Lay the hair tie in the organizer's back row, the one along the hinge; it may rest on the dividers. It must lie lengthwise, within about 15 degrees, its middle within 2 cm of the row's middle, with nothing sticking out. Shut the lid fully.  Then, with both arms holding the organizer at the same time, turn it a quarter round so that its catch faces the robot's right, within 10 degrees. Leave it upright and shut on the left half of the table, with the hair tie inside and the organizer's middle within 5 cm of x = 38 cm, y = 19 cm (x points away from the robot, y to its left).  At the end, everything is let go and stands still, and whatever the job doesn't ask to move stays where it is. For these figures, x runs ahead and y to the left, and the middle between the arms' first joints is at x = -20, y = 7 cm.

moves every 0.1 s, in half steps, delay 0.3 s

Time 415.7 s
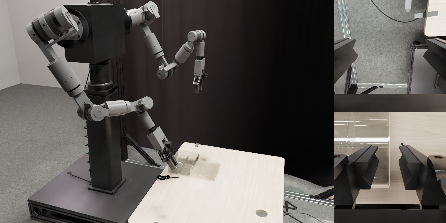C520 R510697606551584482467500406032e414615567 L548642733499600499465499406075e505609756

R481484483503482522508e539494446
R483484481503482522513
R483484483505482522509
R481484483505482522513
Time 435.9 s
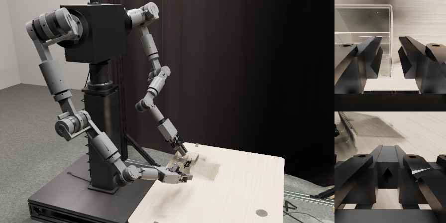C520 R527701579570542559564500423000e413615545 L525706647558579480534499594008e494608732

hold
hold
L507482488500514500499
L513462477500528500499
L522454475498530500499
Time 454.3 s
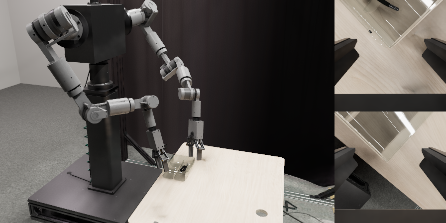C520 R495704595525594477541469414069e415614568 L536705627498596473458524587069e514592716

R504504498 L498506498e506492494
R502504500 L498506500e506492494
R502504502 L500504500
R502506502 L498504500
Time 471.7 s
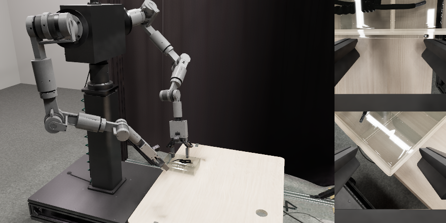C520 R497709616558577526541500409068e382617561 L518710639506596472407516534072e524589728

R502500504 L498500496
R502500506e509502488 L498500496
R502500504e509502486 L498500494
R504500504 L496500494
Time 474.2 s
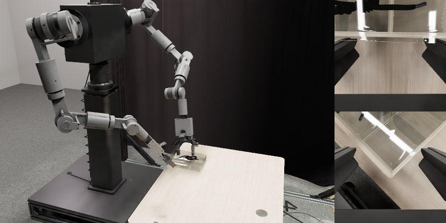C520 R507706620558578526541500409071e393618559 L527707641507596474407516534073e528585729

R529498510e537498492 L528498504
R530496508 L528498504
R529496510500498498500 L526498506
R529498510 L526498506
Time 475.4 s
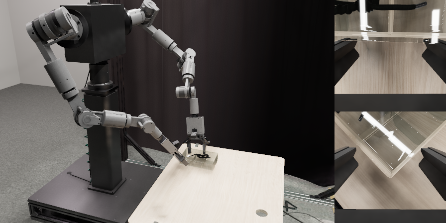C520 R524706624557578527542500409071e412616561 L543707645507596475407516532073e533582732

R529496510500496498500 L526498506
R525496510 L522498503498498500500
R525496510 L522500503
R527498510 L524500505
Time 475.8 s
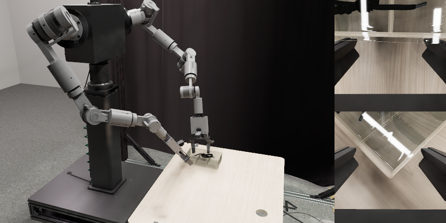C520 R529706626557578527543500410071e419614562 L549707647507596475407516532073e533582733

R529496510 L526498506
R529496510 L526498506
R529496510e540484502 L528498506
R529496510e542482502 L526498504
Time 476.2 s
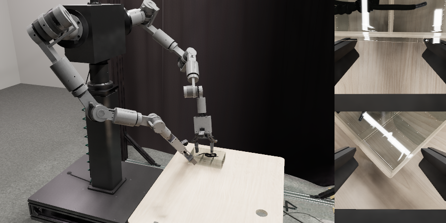C520 R535706627557577528543500410071e425612563 L554707648508596474406516531073e534581733

R526496508 L518498501
R521502509 L518504501
R523506509 L522508503
R525504510 L520508503
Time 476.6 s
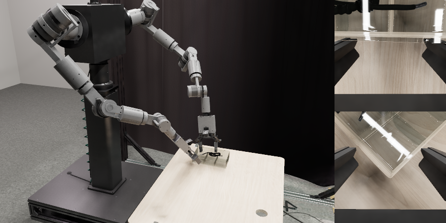C520 R540706628557577528543500410071e432609564 L559707650508596474406516531073e534580733

R516508505 L512512501
R506514504 L502516498
R500512502 L496514498
R500508502 L498512498
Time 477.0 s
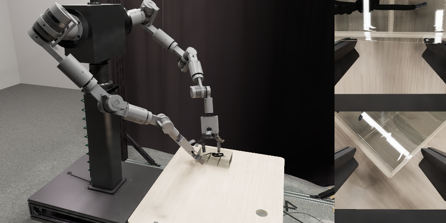C520 R544707629557577528543500410071e436606567 L563709651508596474406516531073e533581731

R498504492 L502506508
R495498482 L505500518
R491494481 L509494525
R487490481 L509490525
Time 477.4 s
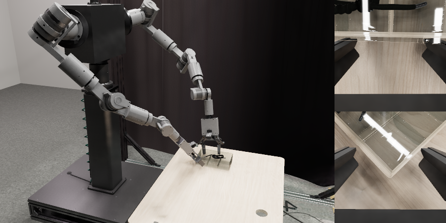C520 R544709629557577528544500410071e437606568 L563711651507596473406516531073e533582731

R487490481e486512465 L510488527
R491496485e496506474 L507492516
R487466487 L505466512
R479436485 L505436512
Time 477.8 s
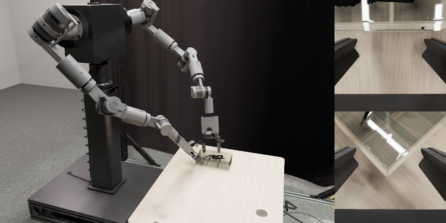C520 R542706627558576529544501410071e433608562 L563709654507596472407516532073e535580736

R473420484 L499416518
R468414492 L487408521
R482450497 L493446512
R494490498 L504484504e499502512
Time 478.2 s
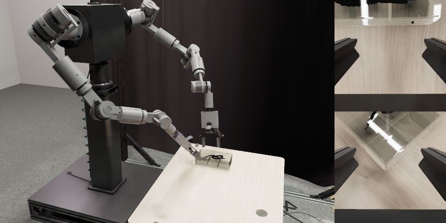C520 R538695624557577529545500410071e429611556 L562698657506596473406515531073e540576743

R498502498 Le494510504
hold
hold
hold
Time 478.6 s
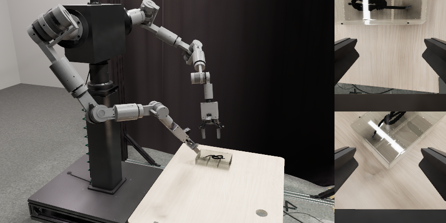C520 R536688625558576529545500411071e425612553 L562690659507596472406516531073e544572749

hold
hold
hold
hold
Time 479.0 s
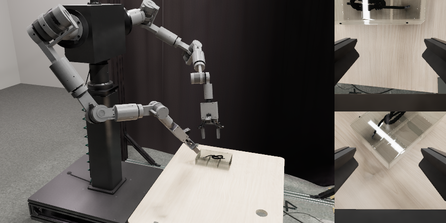C520 R536688625558576529545500411071e425612553 L562690659507596472406516531073e543572750

hold
hold
hold
hold
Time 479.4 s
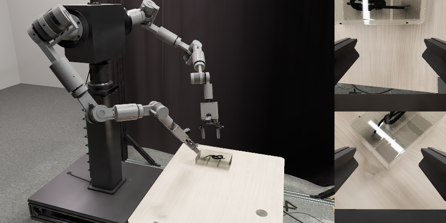C520 R536688625558576529545500411071e425612553 L562690659507596472406516531073e543572750

hold
hold
hold
hold
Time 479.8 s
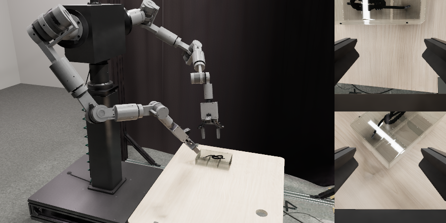C520 R536688625558576529545500411071e425612553 L562690659507596472406516531073e543572750

done
